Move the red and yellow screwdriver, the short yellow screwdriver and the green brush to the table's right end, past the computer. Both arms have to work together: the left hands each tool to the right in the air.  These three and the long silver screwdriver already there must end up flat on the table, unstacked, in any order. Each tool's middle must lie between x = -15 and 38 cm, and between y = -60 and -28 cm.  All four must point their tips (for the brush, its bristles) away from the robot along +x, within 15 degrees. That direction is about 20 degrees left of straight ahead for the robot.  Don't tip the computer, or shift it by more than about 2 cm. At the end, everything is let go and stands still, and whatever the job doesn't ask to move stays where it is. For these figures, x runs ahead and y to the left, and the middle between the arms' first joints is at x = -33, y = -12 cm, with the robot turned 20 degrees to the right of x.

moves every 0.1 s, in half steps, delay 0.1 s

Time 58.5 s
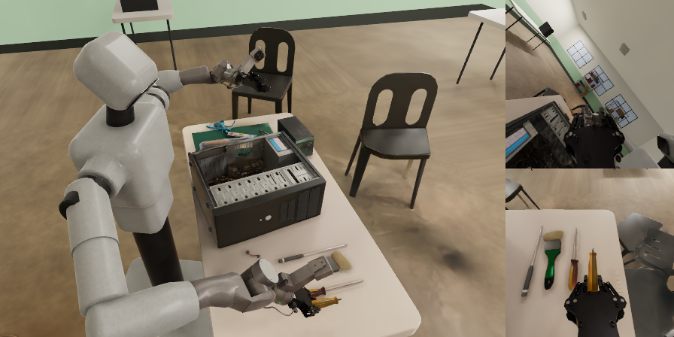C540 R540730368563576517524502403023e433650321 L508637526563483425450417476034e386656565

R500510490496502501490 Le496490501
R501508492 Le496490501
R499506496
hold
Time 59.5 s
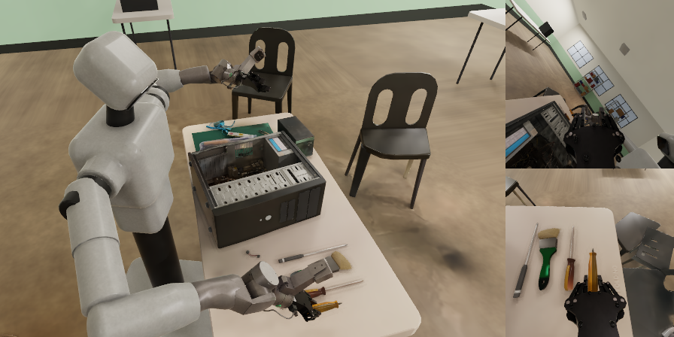C540 R540732366563576515524500403023e433650321 L508637526563483425450417476034e386655565

R498522501500496500490
R500518503
R500516500
R500514503
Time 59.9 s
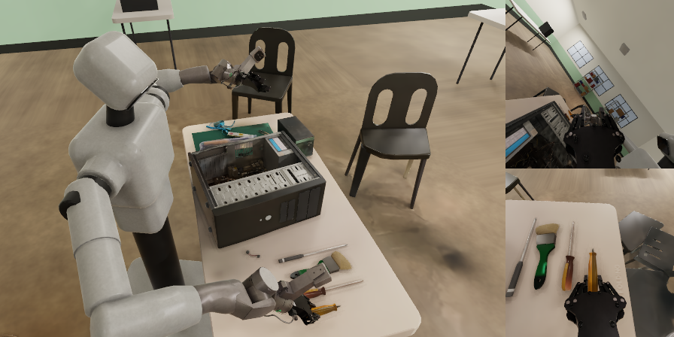C540 R540737366563576517526500403023e434652322 L508637526563483425450417476034e386655565

R500514503500498500490
R500514503
R500512500
R501506502
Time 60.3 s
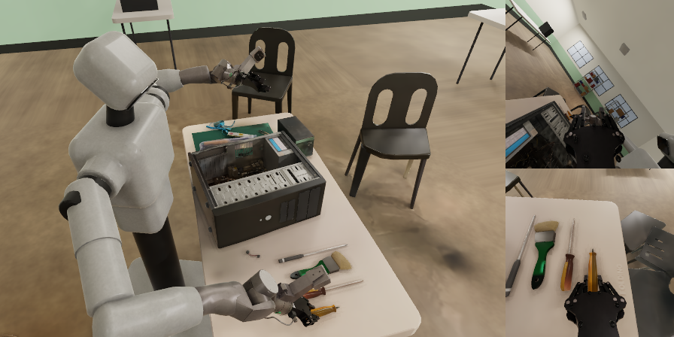C540 R540740367562576517527500404023e434653322 L508637526563483424450417476034e386655565

hold
hold
hold
R501500502500498500522
R500500500500498500522
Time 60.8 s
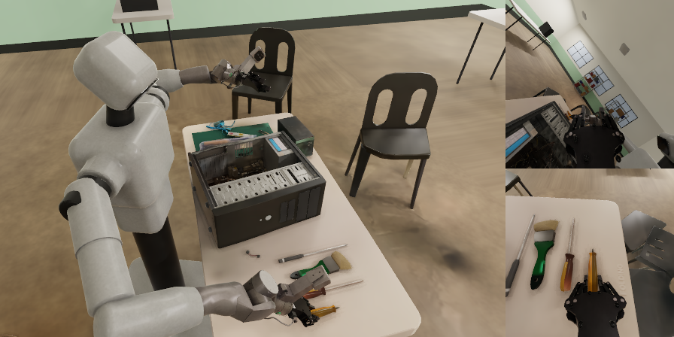C540 R540740367562576517527500404023e435653323 L508637526563483425450417476034e386655565

R500500500500500500519
hold
hold
hold
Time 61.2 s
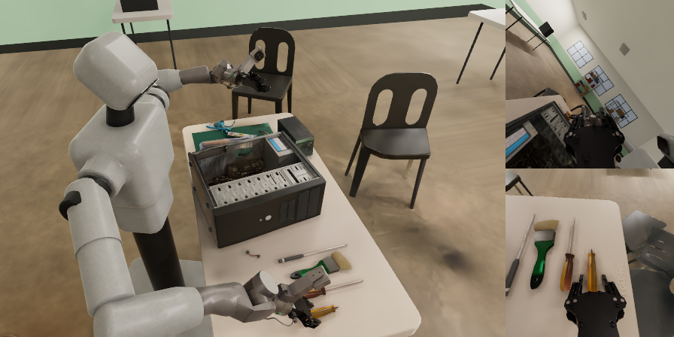C540 R540740367562576518527500404043e435653323 L508637526563483425450417476034e386655565

hold
R500490500
R500482500
R492452496
R487426493
R482416491
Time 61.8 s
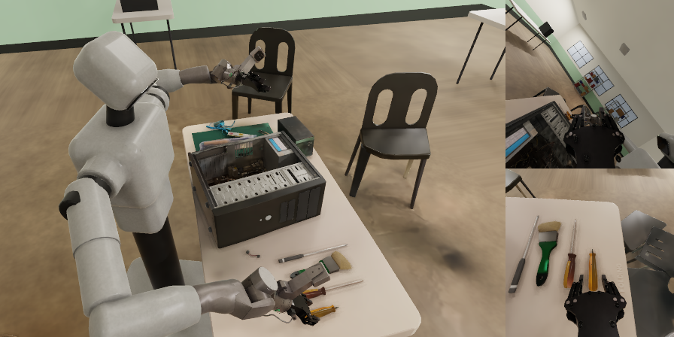C540 R538735367561577518528500404043e433651321 L508637526563483425450417476034e386655565

R478422492
R475438492
R478448492
R487472493
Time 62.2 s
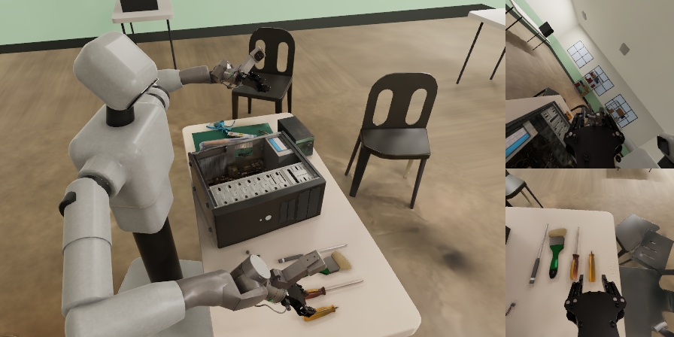C540 R534722366562577518528500404043e426646317 L508637526563483425450417476034e386655565

R496488495
hold
hold
hold
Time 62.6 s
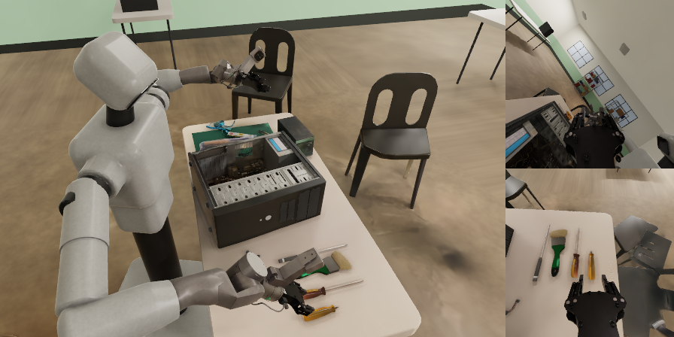C540 R532719365562576518528500404043e424645316 L508637526563483425450417476034e386655565

hold
hold
hold
hold
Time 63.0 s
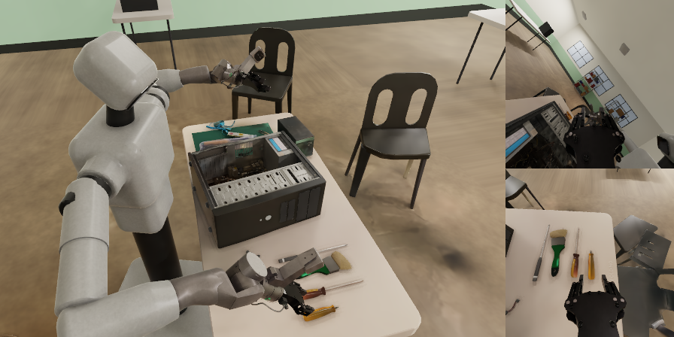C540 R532719365562576518527500404043e424645316 L508637526563483425450417476034e386655565

hold
hold
hold
hold
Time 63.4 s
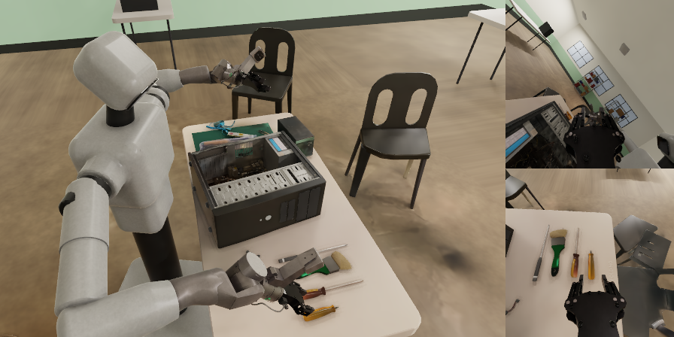C540 R532719365562576518527500404043e424645316 L508637526563483424450417476034e386655565

hold
hold
hold
hold
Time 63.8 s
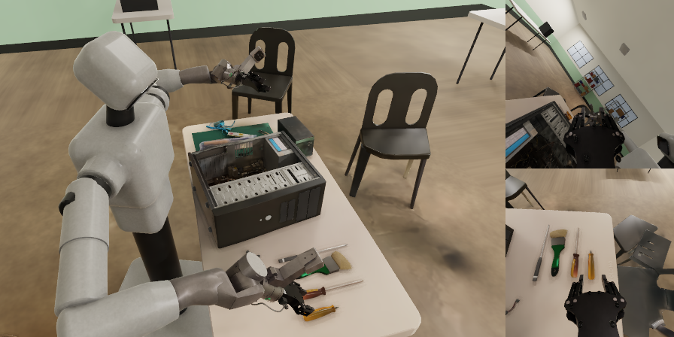C540 R532719365562576518527500404043e424645316 L508637526563483424450417476034e386655565

done
